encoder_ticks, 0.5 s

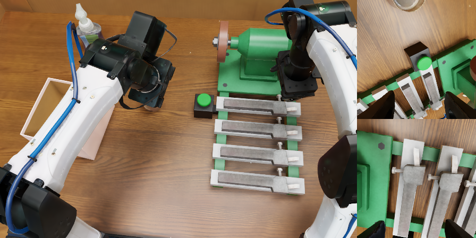R joints 9 113 112 -88 4 93, 381 -208 193, 7 -7 -100, -99 -11 -6, 54. L joints -22 96 93 -63 4 -91, 360 91 228, 35 -21 -91, 85 -33 40, 43. Camera -4 2 846, 42 7 -91, 5 -100 -6
2145,3335,3322,1046,2091,3108,54,1797,3135,3104,1327,2089,1008,43

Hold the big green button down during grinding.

done
